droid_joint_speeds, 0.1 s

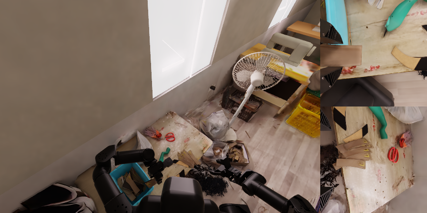R joints 15 -89 19 -119 -65 10 5, 410 -295 234, 57 47 -67, 64 -77 0, 88. L joints -82 44 -98 -117 142 65 66, 277 116 232, -1 -1 -100, -79 -61 1, 41. Camera -62 69 1410, 66 4 -75, 6 -100 0

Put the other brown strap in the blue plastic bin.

[0.00, 0.00, 0.00, 0.00, 0.00, 0.00, 0.00, 0.07, 0.01, 0.20, 0.04, -0.09, -0.10, 0.12, -0.10, 1.00]
